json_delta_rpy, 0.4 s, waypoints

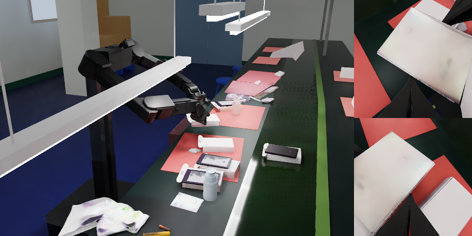R 502 149 105, 26 55 -80, 91 -42 1, 0. L 436 292 103, 50 -34 -80, -57 -82 0, 0. Camera 1007 -1658 821, -33 88 -34, 94 35 0

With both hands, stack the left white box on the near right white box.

{"right": {"position": {"x": 20.9, "y": -26.0, "z": 1.5}, "rotation": {"roll": 0.4, "pitch": 0.3, "yaw": -1.3}}, "left": {"position": {"x": 33.8, "y": -40.9, "z": 0.2}, "rotation": {"roll": -1.1, "pitch": -0.3, "yaw": -2.5}}}
